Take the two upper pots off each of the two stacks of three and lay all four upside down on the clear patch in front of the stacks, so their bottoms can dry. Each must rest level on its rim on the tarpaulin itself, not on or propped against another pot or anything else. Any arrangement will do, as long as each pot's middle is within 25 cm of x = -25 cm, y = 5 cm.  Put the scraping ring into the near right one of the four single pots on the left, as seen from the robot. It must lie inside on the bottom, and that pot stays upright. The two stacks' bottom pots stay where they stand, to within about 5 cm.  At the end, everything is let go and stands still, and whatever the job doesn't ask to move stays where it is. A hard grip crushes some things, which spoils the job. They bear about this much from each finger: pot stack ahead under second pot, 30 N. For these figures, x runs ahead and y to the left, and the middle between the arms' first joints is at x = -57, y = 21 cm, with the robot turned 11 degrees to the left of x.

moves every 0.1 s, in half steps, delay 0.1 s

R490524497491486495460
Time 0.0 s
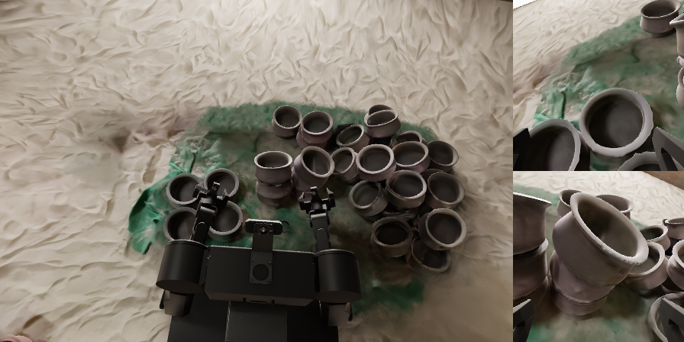C559 R571796406507537593595470504099e585790287 L460797412508538592593530479099e428791296

R482546493481474492460
R481570492472464486460
R480584493467458483460
R477584500467456483460
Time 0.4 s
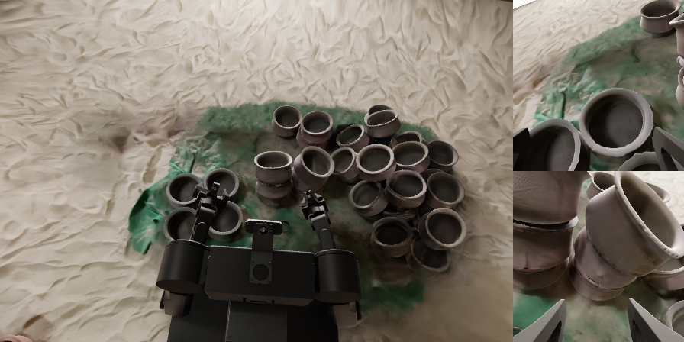C559 R565807403490551586590467530041e592787288 L460797412508538592593530479099e428791296

R481584505467456483467
R480590500464456482486
R483592498464456482500
R483588498465456484500
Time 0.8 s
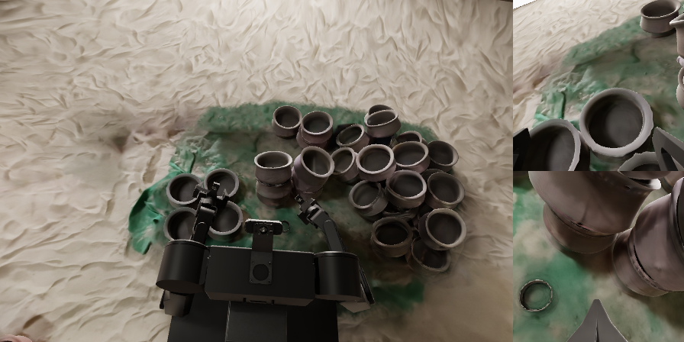C559 R558825401470572562568471567000e602782301 L460797412508538592593530479099e428791296

R485586497464458482500
R486578495465458481500
R487570493465458481500
R488562494465456481500
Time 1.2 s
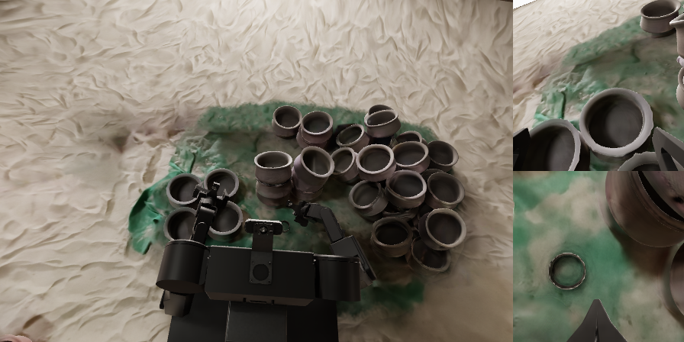C559 R552841397463588529538485591000e604777319 L460797412508538592593530479099e428791296

R482554496467456483500
R488540501472462484500
R494534502476468485500
R501526502480478487500
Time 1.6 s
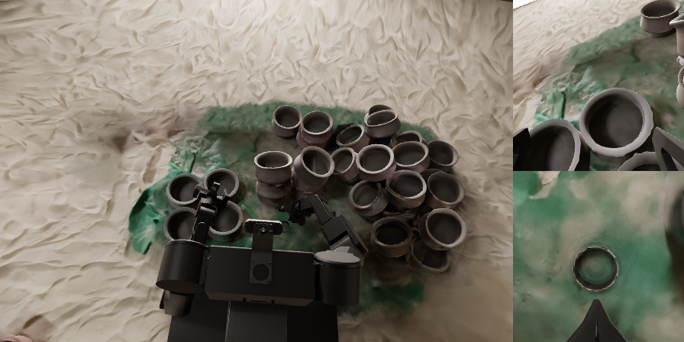C559 R548851394468595498506504600000e598771339 L460797412508538592593530479099e428791296

R504518505486484488500
R505506506494492492500
R506498508
R505496509
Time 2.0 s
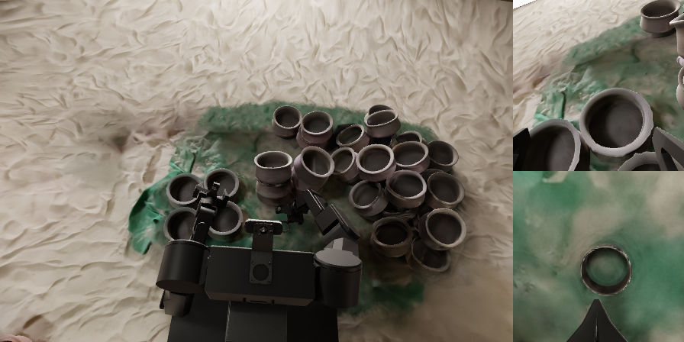C559 R548855393474596487496513599000e592768349 L460797412508538592593530479099e428791296

R503496510
R503494510
R500494510
R499496508
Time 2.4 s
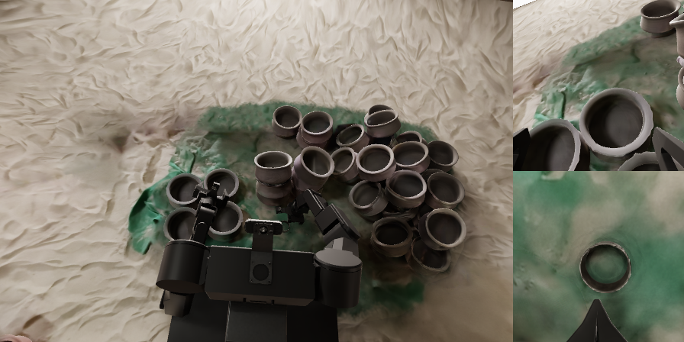C559 R549855393474596487497513599000e592767349 L460797412508538592593530479099e428791296

R500498503
hold
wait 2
R494516502 L500500500500500500489
R487534503 L500500500500500500489
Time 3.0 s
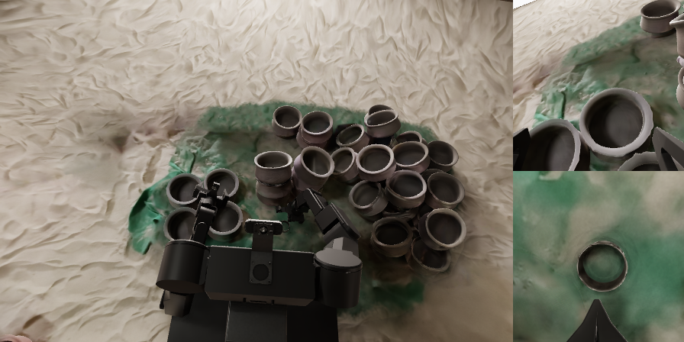C559 R548855394474596487496512599000e591767350 L460797412508538592593530479096e428791296

R483552501 L500500500500500500495
R484562499
R490566490
R494564482496502495500
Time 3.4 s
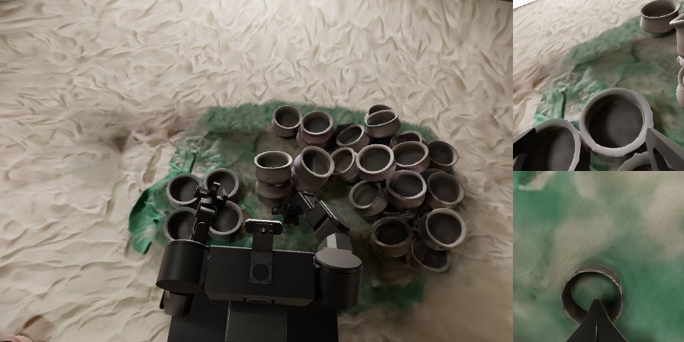C559 R543865395472595488495511599000e582767355 L460797412508538592593530479088e428791296

R480540467496502495500
R463516458495502494500
R435504454498502507500
R429508444498500507500
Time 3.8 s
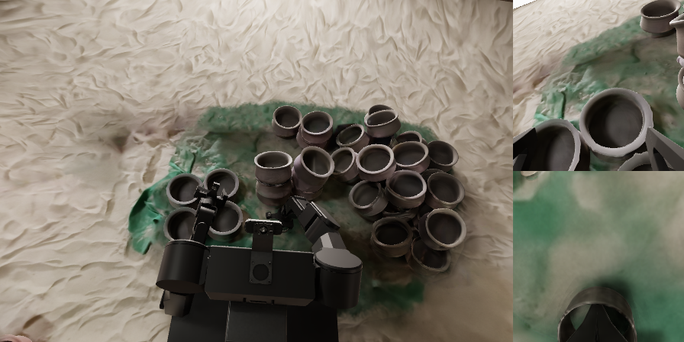C559 R537870392476596488496512599000e574769355 L460797412508538592593530479088e428791296

R432508444
R428504449499500506500
R440492458
R443480466498500507500
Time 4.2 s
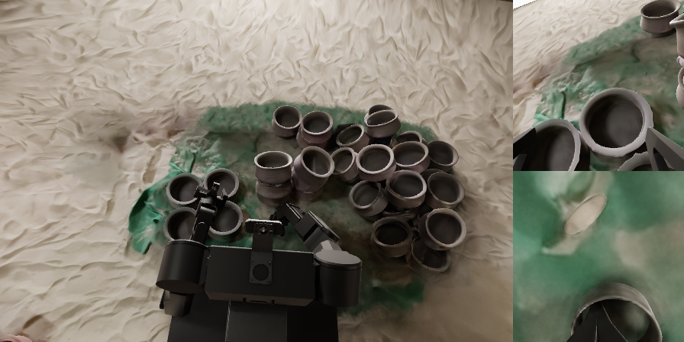C559 R527871384477597487497512599000e574776347 L460797412508538592593530479088e428791296

R473458485500500507500
R499442498499502506500
R533408513503524513500
R560388519503544520500
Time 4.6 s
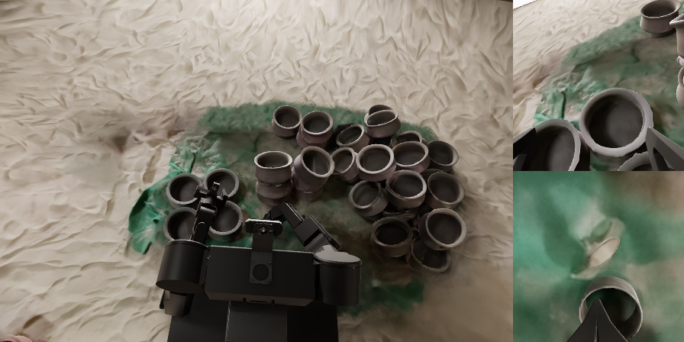C559 R521860382473595486499514599000e577779340 L460797412508538592593530479088e428791296

R587390524503552520500
R596398532499556516500
R596404542497558510500
R597412541492558506500
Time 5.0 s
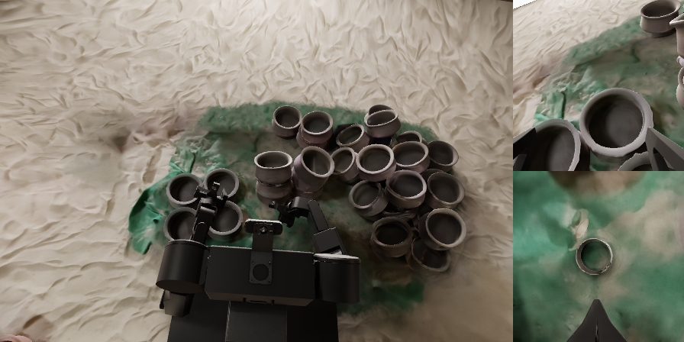C559 R537838389459591497534518592000e590783325 L460797412508538592593530479088e428791296

R590424534487558503500
R586430533484558499500e547480486
R574432531481556502500e550474499
R582436531478550491500
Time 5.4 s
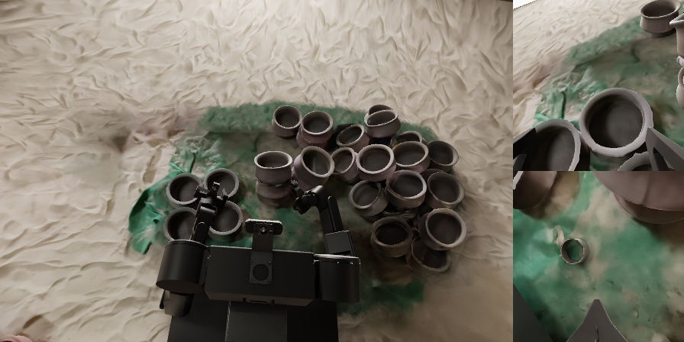C559 R553823397457590504570531564000e596781321 L460797412508538592593530479088e428791296

R560430545482552496500 L520518493494514505500
R553426550485550497500 L537536486487528510500
R565438541480548490500e578418549 L545554483481540515500
R559444538477550493500e566416553 L543566484476548518500
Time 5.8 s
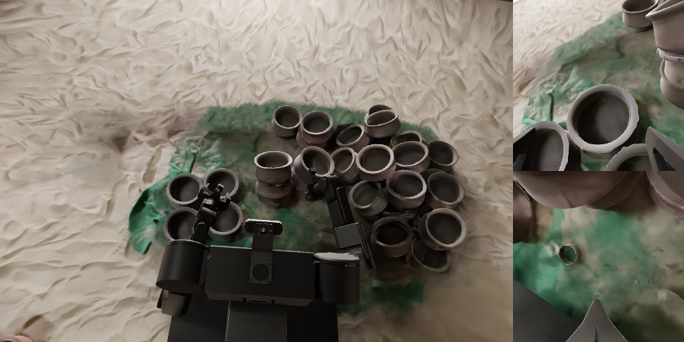C559 R565811405460592504590538524000e606772327 L466801409519544588588531465088e425789297

R552450538478546491500 L545562493477550520500
R545454539478548494500 L543554500480548520500
R542462538476552495500e524428555 L546560495479548519500
R553468540475552494500 L548568491477548520500
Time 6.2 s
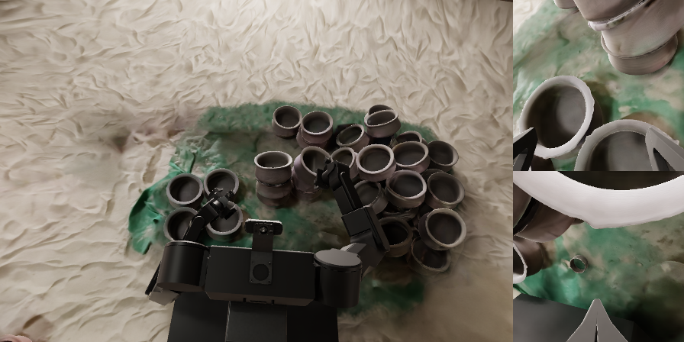C559 R573800414464593502591536482000e614758339 L478814405543561567565532430088e416785308

R556472540475554494500 L552574485476548521500
R546478540475556497500 L559574482476548518500
R539484538476554495500 L566580472476546518500
R533488540476556495500 L576586464475546520500
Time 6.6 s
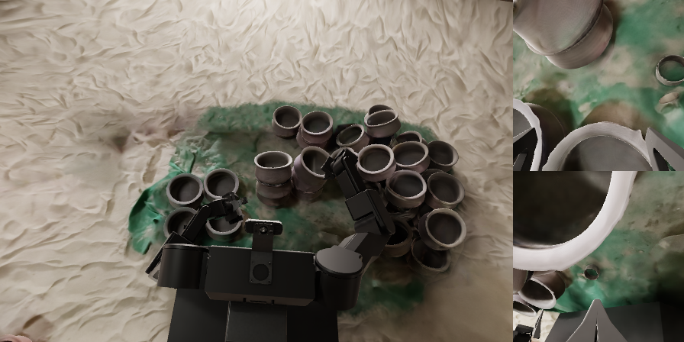C559 R583794422468595500576526441000e615746350 L490828400552576538530525408088e417782324

R524498537478556497500 L599588452476548518500
R524502535479556499500 L607584448478548517500
R518510524482550499500e471468540 L589574452478542514500
R519514518485546497500e476472534 L569564462481534515500
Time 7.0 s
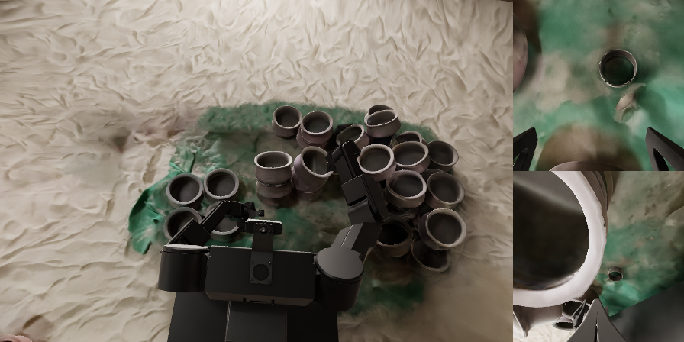C559 R587793429468595499547515413000e609739359 L508845389550586506494511401088e428781340

R517512509488532494500 L538548481485524514500
R504514505492524499500 L525532490490518510500
R500510500496514501500 L508516501496510508500
L504504505
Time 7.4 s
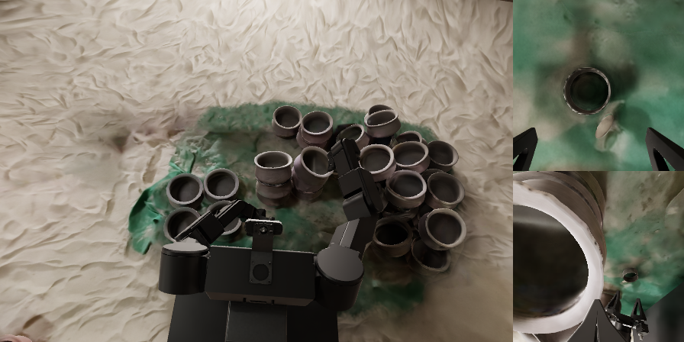C559 R588795431470595499527507404000e605736364 L516853384543590490477500403088e439779349

R506502498 L506498505
R504502499 L509496505
R504502499 L509496505
R503502498 L506496505
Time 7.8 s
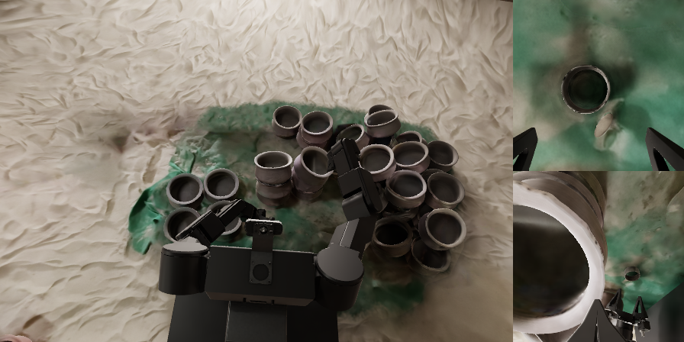C559 R588795431470595499526507404000e604737364 L516854384542590490477500403088e440779350

L504498502
hold
hold
L508512501
L514524502
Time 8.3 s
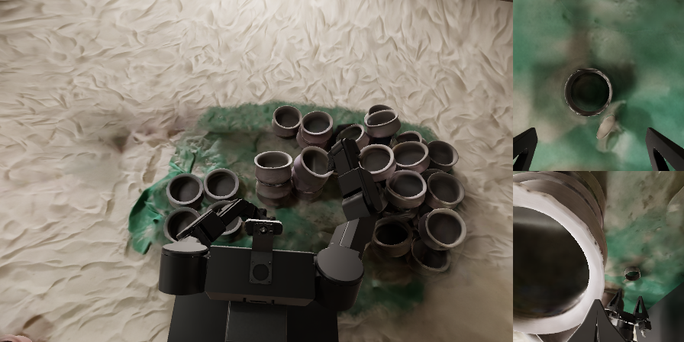C559 R589795431470595499526507404000e604737364 L516854384542590490476500403088e442779351

L522538499
L524546499
L522550496
L519552495
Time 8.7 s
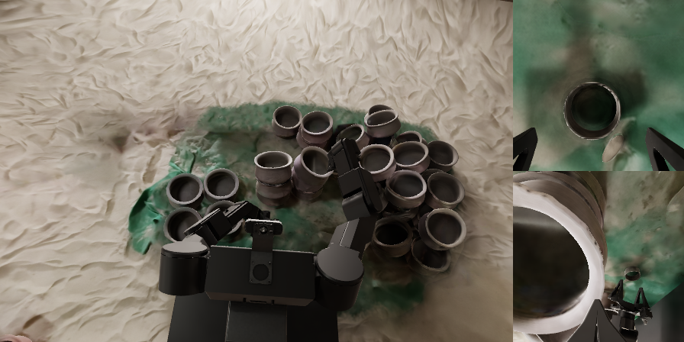C559 R589795431470595499526507404000e604737364 L522861384543590490476501403088e449778353

L512548493
L508542491
L504532495
L502524499
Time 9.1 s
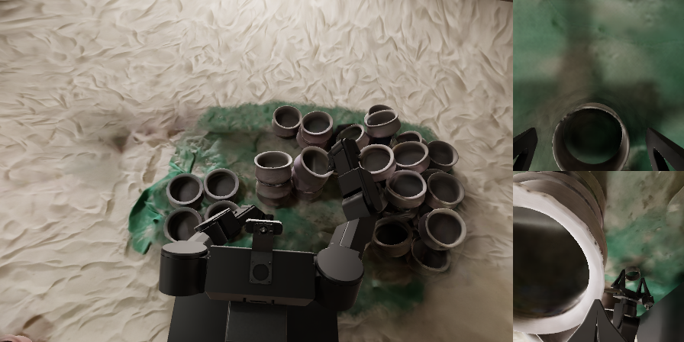C559 R589795431470595499526507404000e604737364 L526869383543590489476500403088e458776356

L498514501
L496506501
L496502501
hold
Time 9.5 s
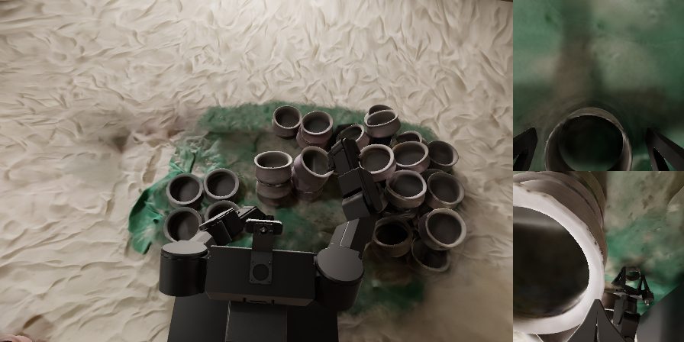C559 R589795431470595499526507404000e604737364 L526871383542590489476499403088e462775357

hold
L497502502502500499460
L497500502502500499460
L494502499500500500474
L497502500500498500492
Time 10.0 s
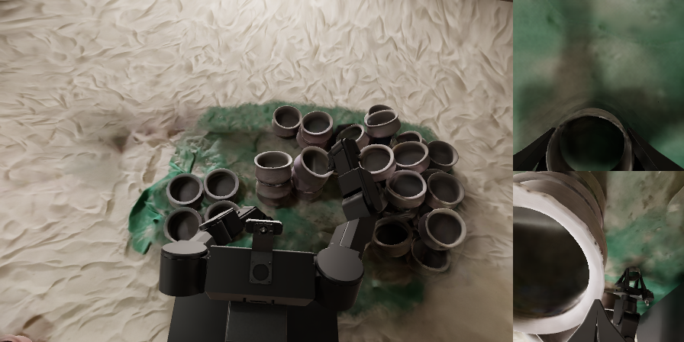C559 R589795431470595499526507404000e604737364 L526871383543590489476500403056e461776357

L496502498498498501492
L499500498500500500492
hold
L496502498
L496502498
L497502500
L496502501
L497502500
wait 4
R500500500500500500540 L498478501498498501490
R500500500500500500540 L497454500
R500500500500500500540 L493410510500480513490
R500500500500500500540e505484504 L493380513498466527490
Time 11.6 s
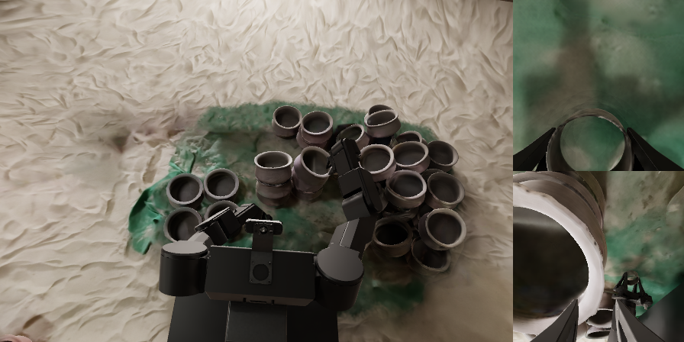C559 R589795431470595499526507404036e604737364 L522866384534593490480497402055e457777355

R500500500500500500540e508480504 L507354520499464521490
R510492503499498496540 L500348530500464523490
R510484510503500498527 L497352525499464521490
R506488508503500498513 L494358515496464521490e410400630
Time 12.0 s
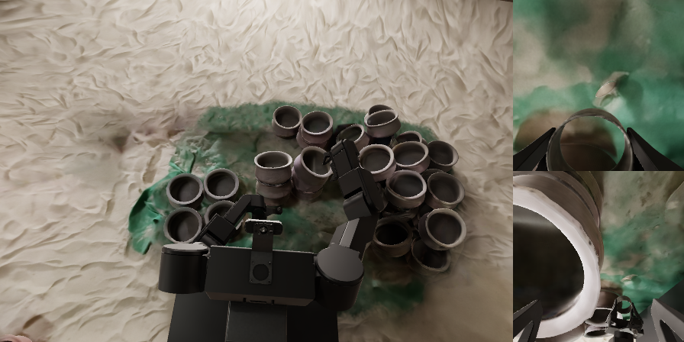C559 R588796430469595498526506404091e605736364 L512841389508599491511490401055e449782346

L462378509498464527490e367310708
L383386525500464553490e370256724
L346406520499452548490e382292649
L356434497501452537490e406358568
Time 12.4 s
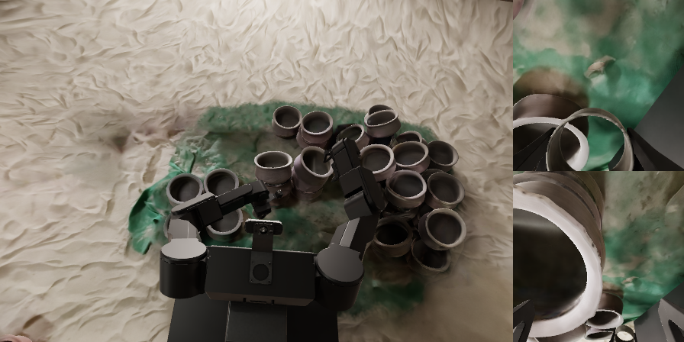C559 R589796431470595498526506404099e605735364 L511821390502599485538485409055e437763367

Re505484504 L391488483507458512490
Re507484502 L419524484510458497490
R511498501 L425550492517456492490
L424566506523454487490e436520446
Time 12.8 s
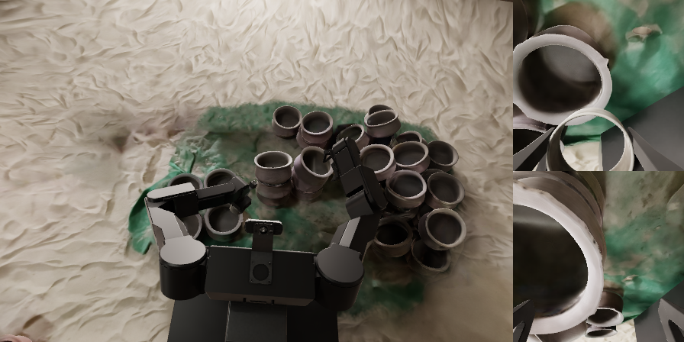C559 R588795431470595498526506404099e606733365 L483817393494599492575499434055e417747370

R497504500 L440572508526458485490e451528447
R497502500 L447574513527460489490
R496500501 L468574502521464489490
R500500500 L472566504518468491490
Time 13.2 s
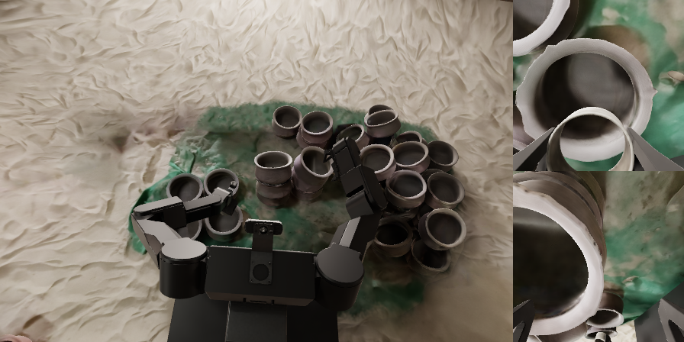C559 R589795431470595498526506404099e606733365 L472830398505599514592501460055e407753359

L482544509515474493490
L491532502509480495490
L506518498503490498490
L512510493
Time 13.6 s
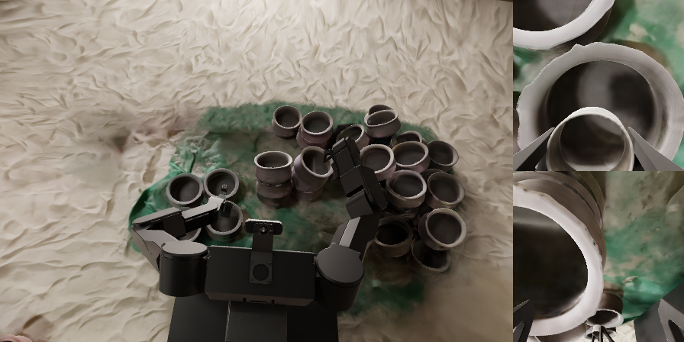C559 R588795431470595498526506404099e606732365 L467837400505596526597501476055e406760352

L519504498
L520504497
L520504497
L520504497
L516504498
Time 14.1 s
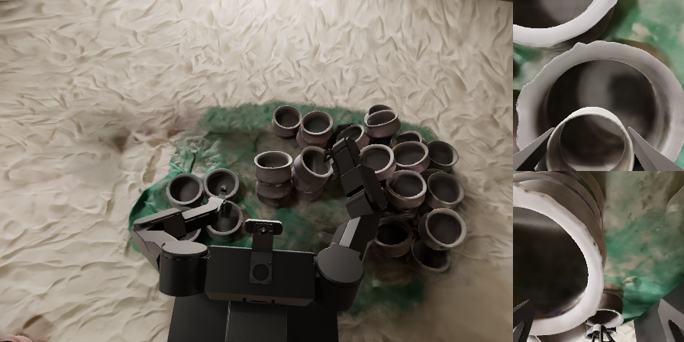C559 R589795431470595498526506404099e606732365 L467838400505596526597501477055e406760352

L505504496
hold
hold
hold
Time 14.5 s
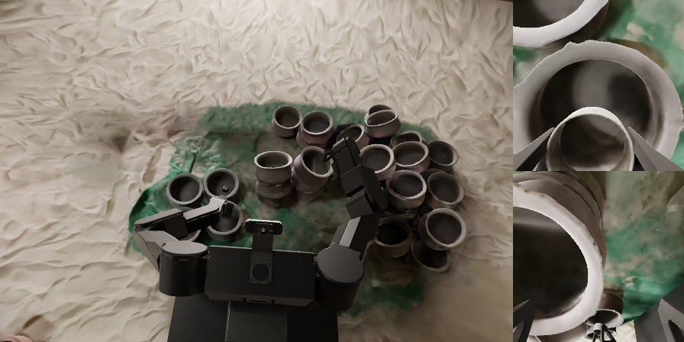C559 R589795431470595498526506404099e606732365 L468838399506597525597500476055e407761352

hold
R496514501503502500465 L507518502
R488528501504502499465 L512538506
R475548497504502502478 L510564500
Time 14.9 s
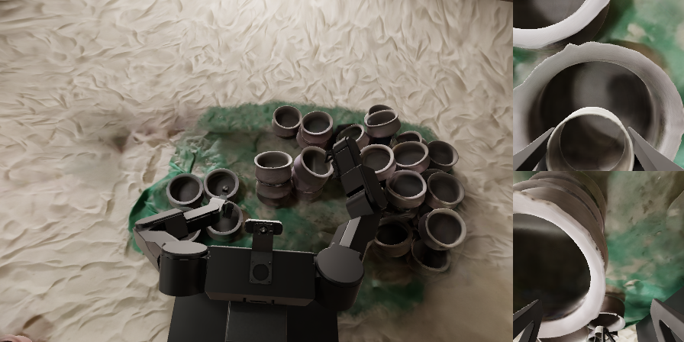C559 R590795432472596501524508403076e606733364 L469840400506596526597500476055e409762352

R467568490502500503500 L503576498
R457572490499498506500 L491582495
R465566494 L489582496
R474558495 L492564496
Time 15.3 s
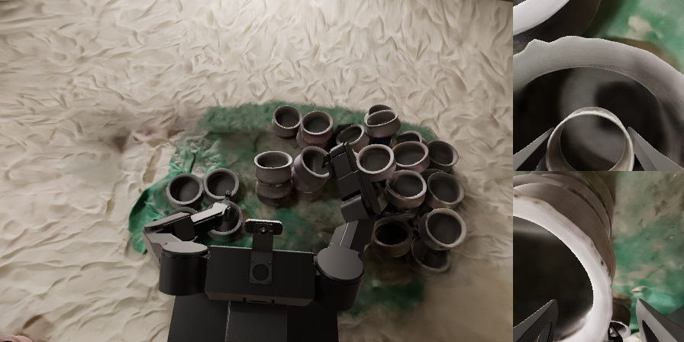C559 R586804433471596505525512404062e603740363 L471854400507596527597500475055e415767351

R480558487 L493546498
R485552487 L494528499
R485544487 L497518500e510512493
R489530489 L500510497
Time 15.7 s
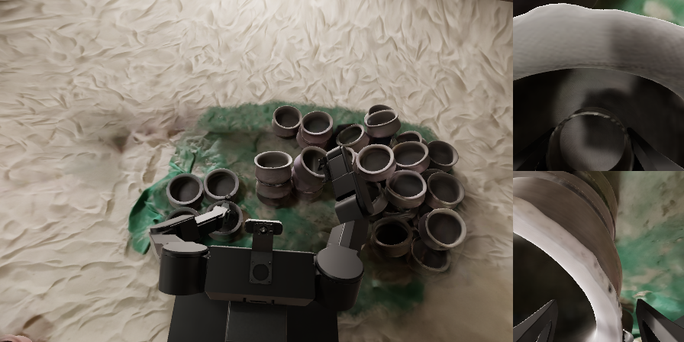C559 R584811433471596505524512404062e600743364 L469862400505596526597501476055e419770351

R489522489 L505506496
R490520487 L504502499
R490520487
R490520487
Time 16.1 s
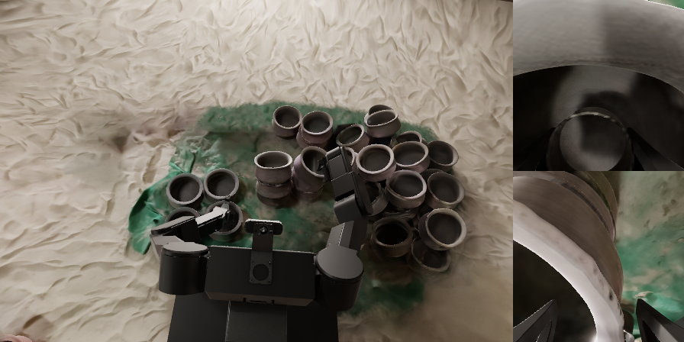C559 R583812433471595505524512404062e599744364 L469863400505596526597501477055e419771350

R491520489 L504498499
R490514493
R493506498
hold
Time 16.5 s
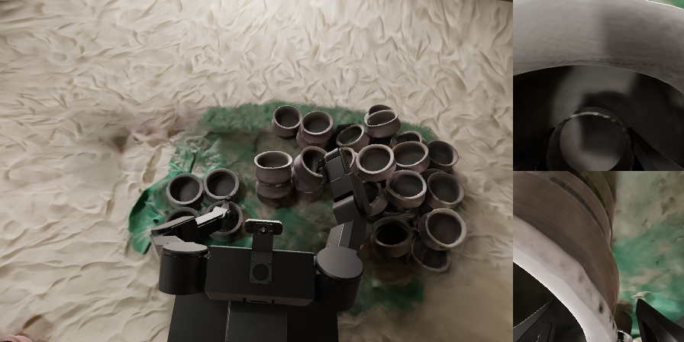C559 R582814432470595503524511404062e598745364 L469863400505597526597501477055e420771350

hold
hold
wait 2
R502500499500500500460 L500500503500500500514
R502500499500500500460 L498500501500500500514
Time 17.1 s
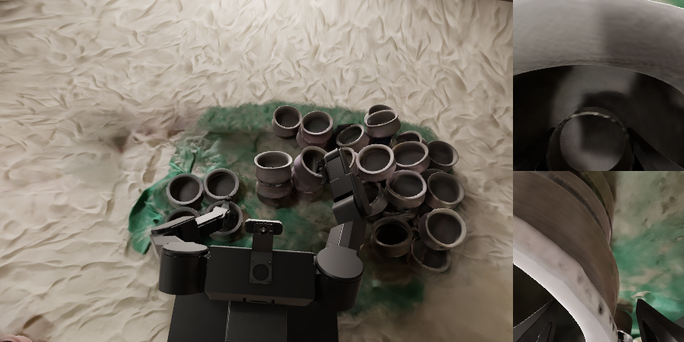C559 R582814432470595503524511404055e598745364 L469863400505597526597501477056e420771350

R500500500500500500460 L501498502502500499510
R501498502500498500472
R499494506503498500479
R499492508503498500479
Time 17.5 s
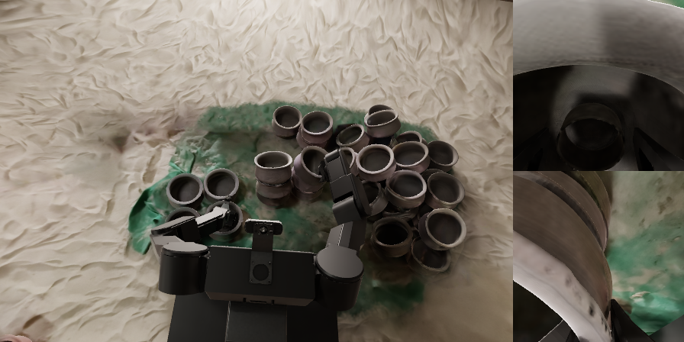C559 R582815431470595502524509403021e598745364 L469863400505597526597501476067e420771350

R499492506503500500480
R501496504
R501494504
R501494504
R500496503
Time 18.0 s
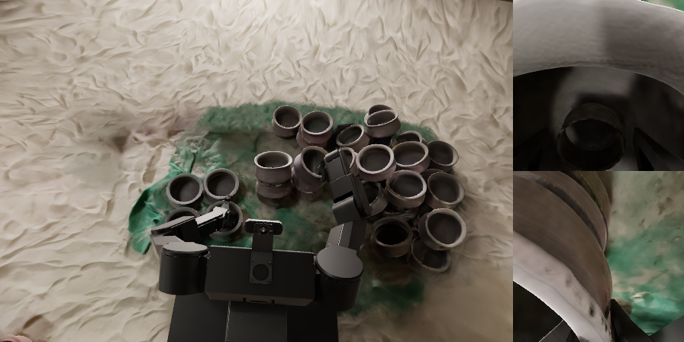C559 R583815431471596502524509403021e598745364 L469863400505596526597501477067e419771350

R497498502
R497496502
R498496501
hold
R497498502
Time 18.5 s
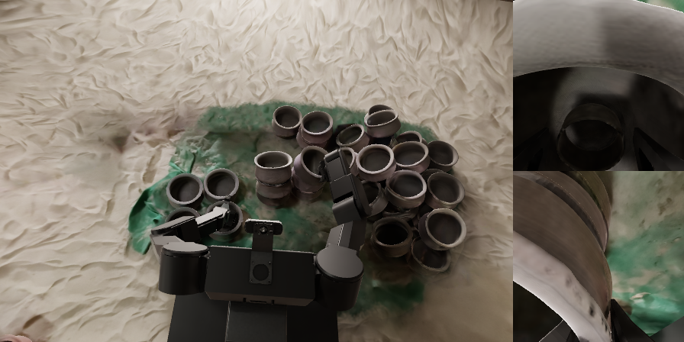C559 R582815431471596502524510403021e598746363 L469863400505596526597501477067e419771350

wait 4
R501484502 L499472498
R501470502 L499444498
R508434504505492496490 L496410505
R518404507513486490490 L490390513
